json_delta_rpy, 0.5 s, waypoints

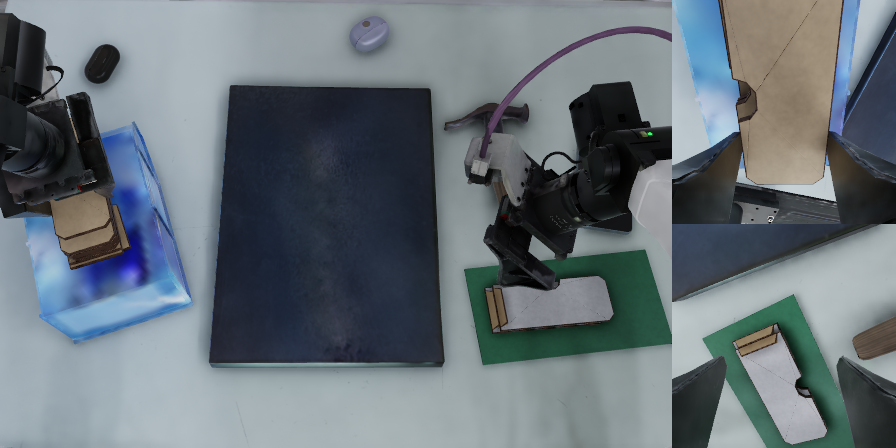R 298 -202 106, 5 55 -83, 93 -32 -16, 83. L 318 297 193, 34 8 -94, 33 -94 4, 62. Camera -4 2 880, 39 1 -92, 2 -100 0

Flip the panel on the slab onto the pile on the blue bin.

{"right": {"position": {"x": -40.0, "y": -35.4, "z": -34.3}, "rotation": {"roll": -13.7, "pitch": -3.3, "yaw": 23.1}, "grip": 0.99}, "left": {"position": {"x": -4.5, "y": 6.1, "z": -17.6}, "rotation": {"roll": 2.0, "pitch": 1.2, "yaw": 1.2}, "grip": 0.59}}
